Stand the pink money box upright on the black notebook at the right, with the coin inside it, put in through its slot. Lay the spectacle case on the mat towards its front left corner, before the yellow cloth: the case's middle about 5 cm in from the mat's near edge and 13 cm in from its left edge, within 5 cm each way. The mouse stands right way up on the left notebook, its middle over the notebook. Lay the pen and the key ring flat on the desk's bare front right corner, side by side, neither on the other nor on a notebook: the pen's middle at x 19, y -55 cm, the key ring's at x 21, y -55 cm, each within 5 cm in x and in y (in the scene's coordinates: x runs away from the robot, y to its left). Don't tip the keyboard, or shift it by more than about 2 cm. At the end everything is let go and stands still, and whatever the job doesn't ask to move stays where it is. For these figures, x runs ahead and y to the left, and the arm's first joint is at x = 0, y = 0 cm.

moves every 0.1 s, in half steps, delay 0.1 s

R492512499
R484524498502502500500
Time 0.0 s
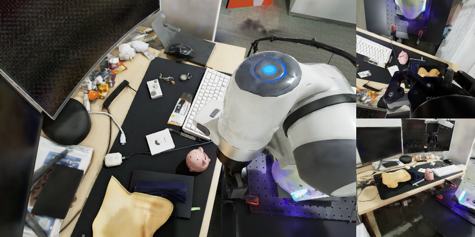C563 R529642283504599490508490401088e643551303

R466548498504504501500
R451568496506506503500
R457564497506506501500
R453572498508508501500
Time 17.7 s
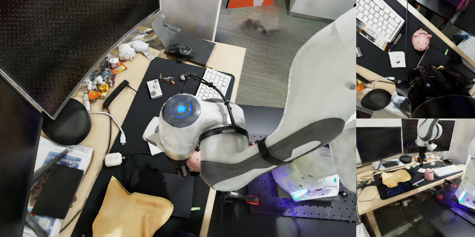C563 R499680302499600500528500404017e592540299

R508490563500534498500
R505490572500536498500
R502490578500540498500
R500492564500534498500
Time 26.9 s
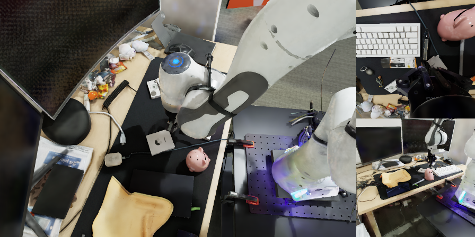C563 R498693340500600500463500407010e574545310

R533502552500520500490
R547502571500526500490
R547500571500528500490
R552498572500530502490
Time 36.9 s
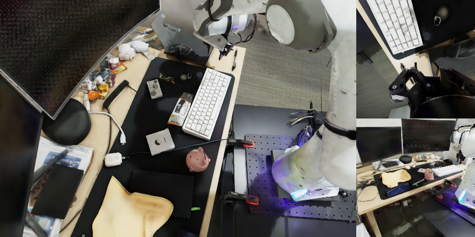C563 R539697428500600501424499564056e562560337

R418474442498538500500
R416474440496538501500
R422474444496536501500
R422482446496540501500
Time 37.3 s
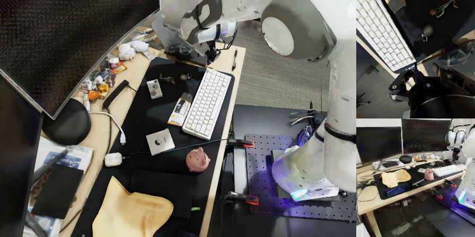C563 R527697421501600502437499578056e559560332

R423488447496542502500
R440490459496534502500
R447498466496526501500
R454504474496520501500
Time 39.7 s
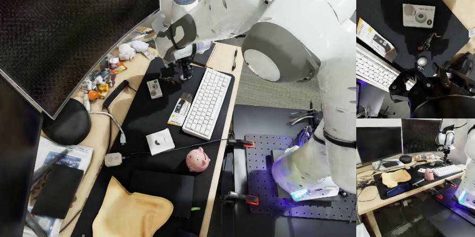C563 R505702408500600500466500594056e550564326

hold
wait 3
R502510500
R502520500500502500500
R502530498500504500500
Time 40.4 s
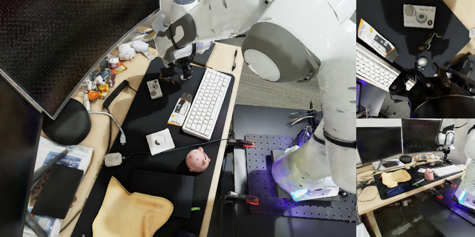C563 R505702408500600500466500594056e549565326

R502540498
R500544500502504500500
R499544504
R495538511
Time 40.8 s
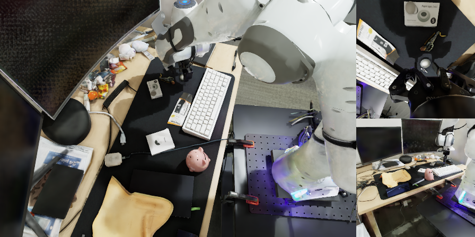C563 R506706406501600498469502595056e548567327

R496532513
R494522515
R496514515
R496510513
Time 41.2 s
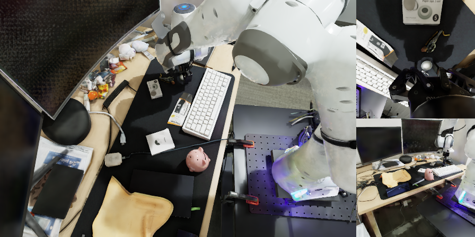C563 R506709406501600498469503595056e546568327

R496508513
R495508511
R495508511
R497508508504500501460
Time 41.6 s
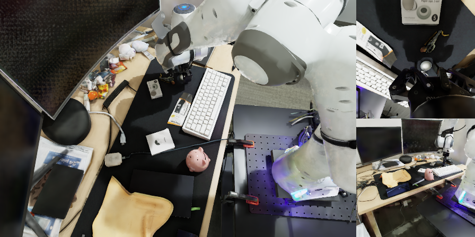C563 R505710406500600499469501595056e546569328

R499506506502500500460
R501504504502500500460
R502506498500500498460
R503506496500500498462
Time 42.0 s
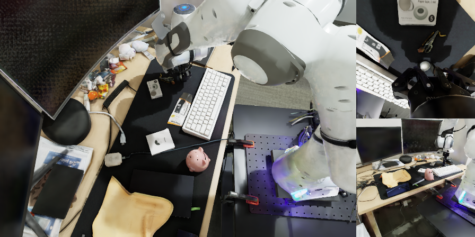C563 R505710408500600500469500595038e546569328

R503506496500500498462
R503506496500500498462
R503506496
R503506496
R503506496
R503506496
R503492496
R503478496
R503454496
R503428496
R503418496
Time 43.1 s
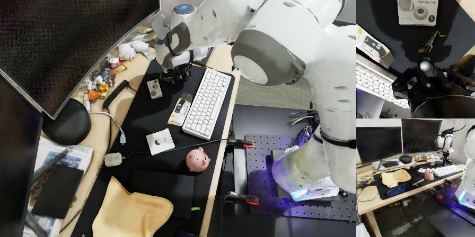C563 R505709408500600501469499595038e546568327

R505412493
R507426491
R511444491
R513458488
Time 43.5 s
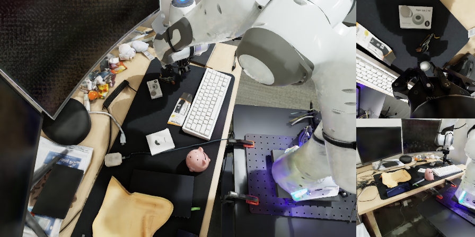C563 R503702409500600501469499595038e548566326

R515466488
R515468488
R513466488
R509468489
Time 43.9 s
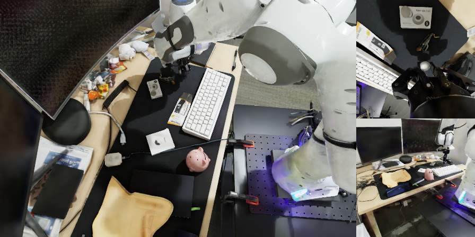C563 R504702409501600501469499595038e549565325

R505474489
R503486494
R503496496
R502504500
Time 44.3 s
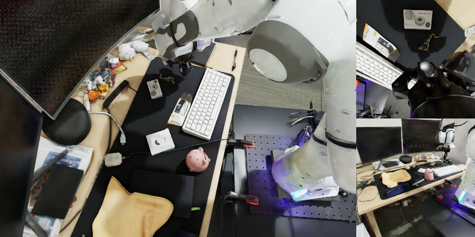C563 R505697407500600500469500595038e551562324

R500506502
R499506504
R497504506
R497504506
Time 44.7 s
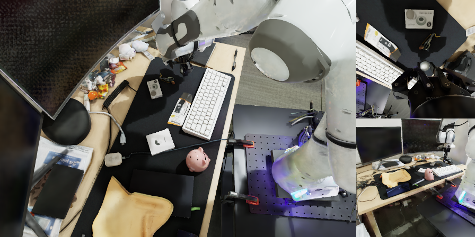C563 R506698406500600500469501595038e552562324

R497504506
R497504506
R497504506
R497504506
R506504511502494500490
R512502519502488500490
R530500530502474502490
R546498540500462502490
R563496548500452502490
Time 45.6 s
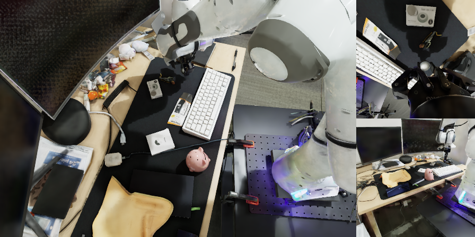C563 R508698409502600500462500592038e552562325

R573496551500446502490
R575494549499444504490
R572494543499442506490
R570490539499440506490
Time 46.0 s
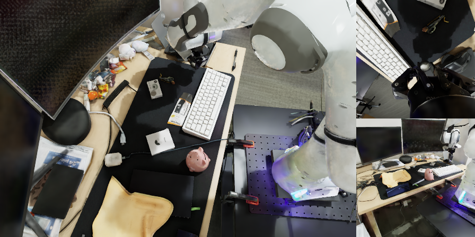C563 R520698418503600500440502580038e555562330

R567488538499440506490
R567486534499440506490
R567484534499440506490
R569484533499440506490
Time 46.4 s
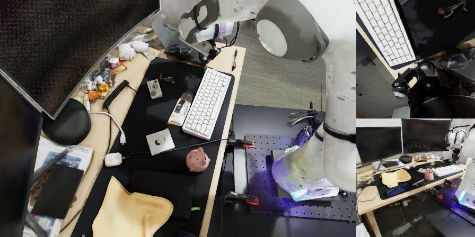C563 R532698425503600500420502560038e559562335

R569486535499440506490
R569486535499438506490
R567486538499438506490
R557490535499440506490
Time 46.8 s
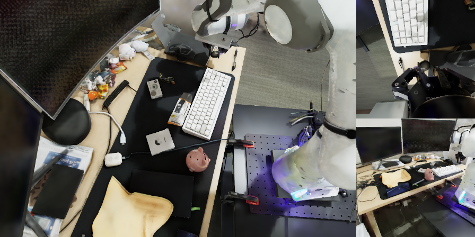C563 R544697431503600500406503535038e564561339

R547494532499442508490
R534516526501458506490
R523532519501474506490
R514544516501486504490
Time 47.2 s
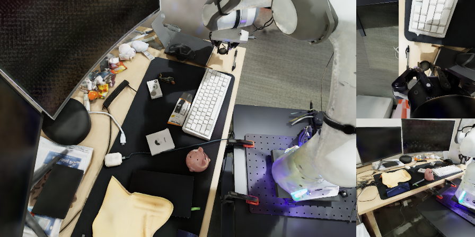C563 R551698435502600499401502515038e567562343

R508546513501490504490
R502546514502494504490
R496540515503496506490
R494532513503496506490
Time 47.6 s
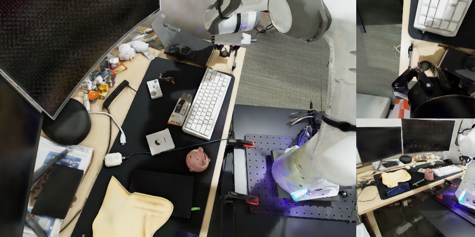C563 R554704435503600499401503512038e567564346

R492528513501496508490
R491518511501498508490
R491518511501498508490
R493518511501498508490
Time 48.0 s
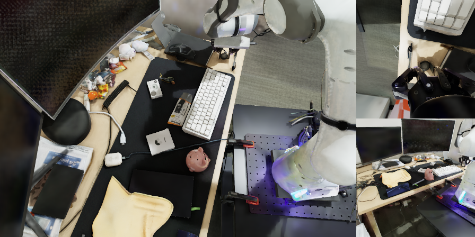C563 R554708436503600499401503512038e566566348

R491522511501498506490
R493520509501498506490
R491516509503498506490
R491510509503498508490
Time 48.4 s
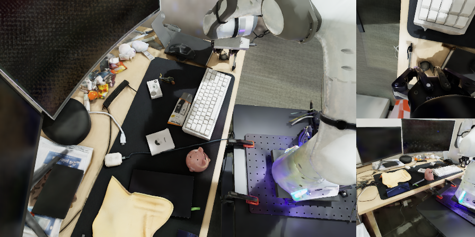C563 R554710436503600499401503512038e566567348

R491506509503498508490
R491504509501498508490
R493504507501498508490
R495502507501498506490
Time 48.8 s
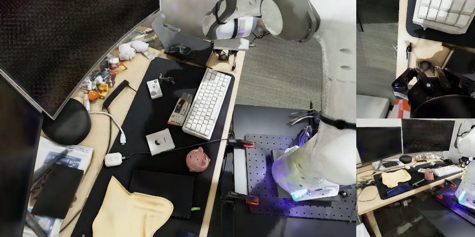C563 R553710436501600500401501511038e566568349

R497502504
hold
hold
hold
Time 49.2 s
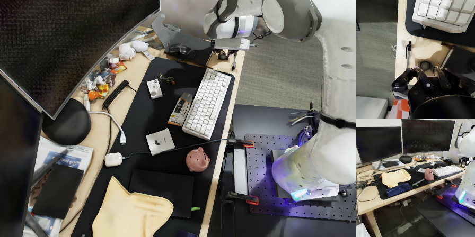C563 R553710437500600500401500511038e566568350

hold
hold
hold
R502500500500500498515
R502500500500500498515
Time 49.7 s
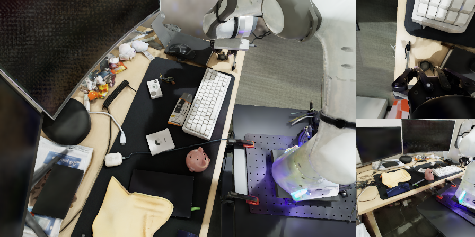C563 R552710437500600500401500510038e566568350

R502500500500500498515
R502500500500500498510
hold
hold
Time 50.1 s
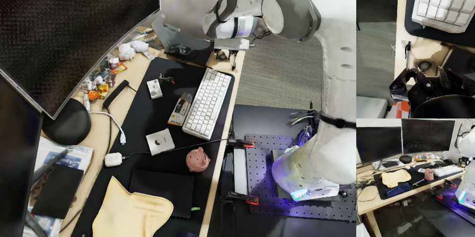C563 R552711437500600500401500510053e566568350

hold
hold
hold
hold
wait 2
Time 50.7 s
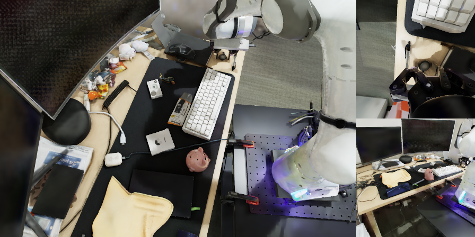C563 R552711437500600500401500510053e566568350

R502484498
R502468498
R498430498
R493396493
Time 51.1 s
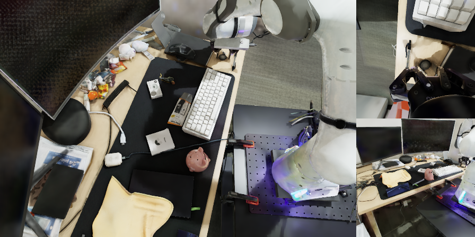C563 R553709438501600501401501510053e566567348

R477394491496486502535
R460404487497472504535
R446426487497460504533
R438446488496450502524
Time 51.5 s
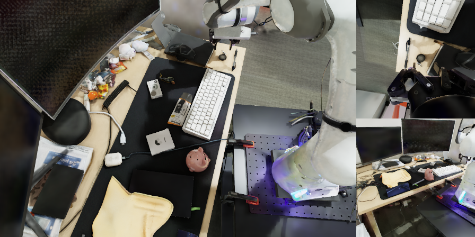C563 R549695440501600502400501501073e568563344

R428460489496446502515
R422466492496444502506
R427472493496442502500
R433476497496442501500
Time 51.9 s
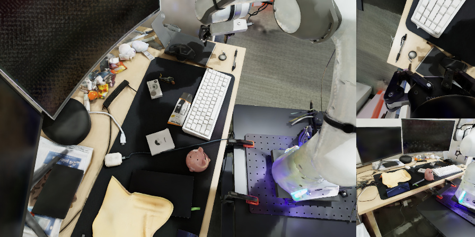C563 R539691439501600502402501478088e568561343

R437484498496442501500
R438490502496442501500
R436496504496442501500
R434500506496442501500
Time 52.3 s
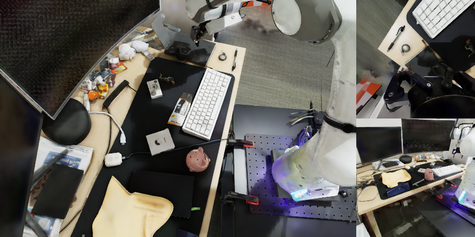C563 R529689439501600502412501452088e566562342

R433502509496442501500
R433502509496442501500
R437502510496442501500
R441502510496442501500
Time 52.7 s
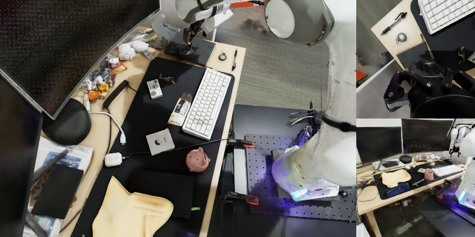C563 R518689439501600501431502428088e564565344

R443504509496446501500
R445506509496450501500
R451506508496458502500
R457508510496464502500
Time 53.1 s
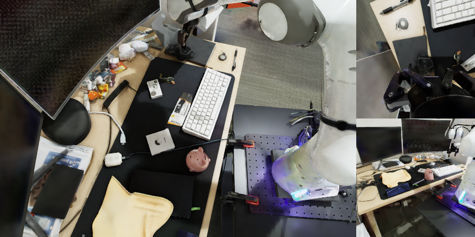C563 R510689440501600501450502413088e562568346

R465508509496472502500
R471506508496476501500
R474506505496480501500
R476504505496480501500
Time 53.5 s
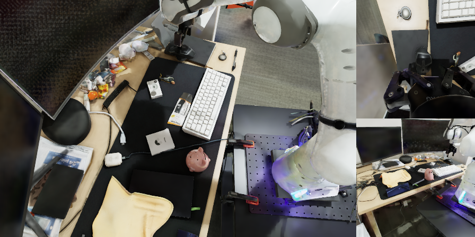C563 R506691441501600501460501408088e560571348

R482502502496484502500
R482502502496484502500
R482502502496484502500
R486502502496486502500
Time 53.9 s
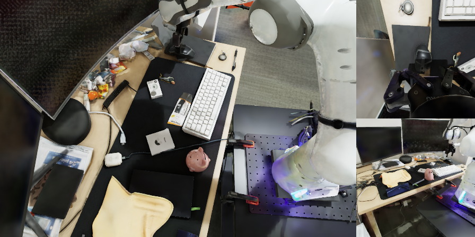C563 R503691441501600501466501406088e559572349

R488500502496490502500
R494500501496494502500
R496498501496494502500
R496498499496494502500
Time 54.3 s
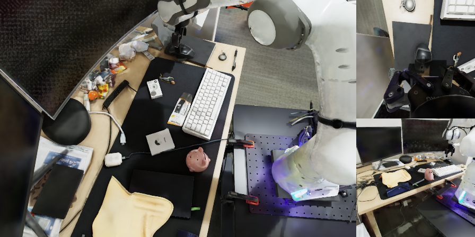C563 R502692441501600501468501405088e559573349

R496496499496496502500
R498498498
hold
hold
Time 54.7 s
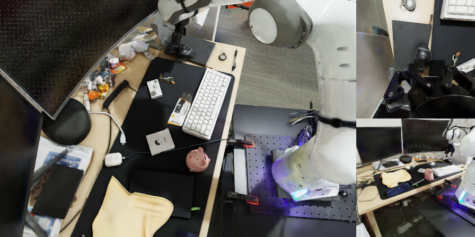C563 R502691441500600500469500405088e560573350

hold
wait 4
R502512502
R502524502
R504542501
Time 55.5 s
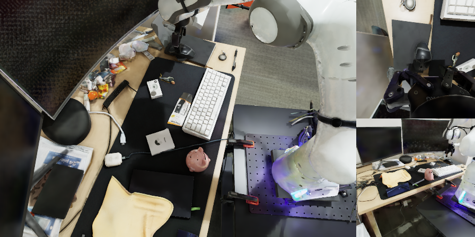C563 R502692441500600499470499405088e560574350

R505556505502498500500
R503558508
R500558512
R498546512
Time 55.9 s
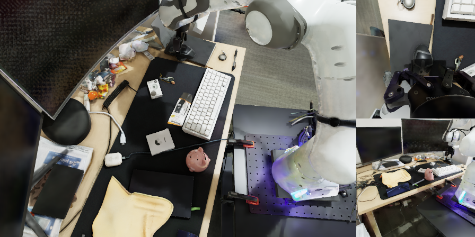C563 R503699440501600498470498405088e559576352

R496536513
R493528511
R491522511504500503500
R491516511504500503500
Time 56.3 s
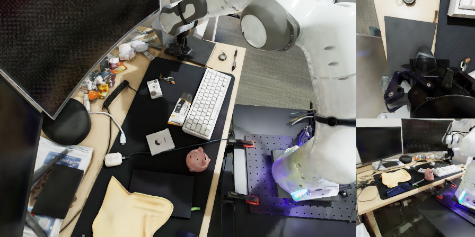C563 R504705440502600498471499404088e557579353

R491510511505500505500
R493504511505500505500
R493502509505500505500
R493500509502500504460
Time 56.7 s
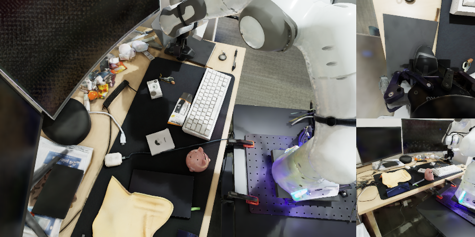C563 R504706441502600498471499404088e557580354

R493500507502500504460
R495502505502500504460
R497502504502502504460
R498502500500502502460
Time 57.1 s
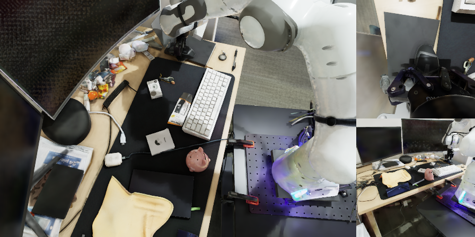C563 R503706442501600500471500404066e557580354

R500502498500502502460
R500502498500502502460
hold
hold
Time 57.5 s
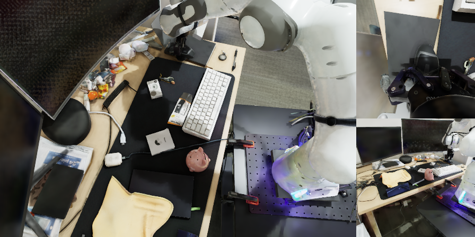C563 R503706442500600500471500404065e557580354

hold
R499502496
R501486496
R501470496
R501440496
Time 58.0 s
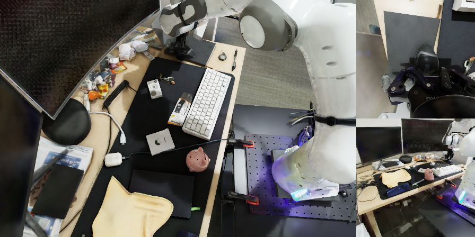C563 R503706442500600500470500405065e557580354

R503410494
R503400492
R508404487
R514430482495498495490
